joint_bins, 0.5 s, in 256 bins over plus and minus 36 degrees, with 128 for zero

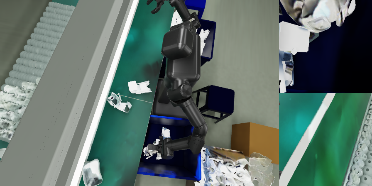R joints 29 -35 -75 -123 -9 50 92, 266 -556 614, 73 36 -58, 46 -89 2, 94. L joints 58 45 27 -93 34 44 -33, 15 536 166, 4 -20 -98, 2 -98 21, 94. Camera 208 513 1602, 4 -29 -96, -99 -12 0

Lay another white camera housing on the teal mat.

128 128 128 128 128 128 128 255 99 143 84 158 95 117 120 254
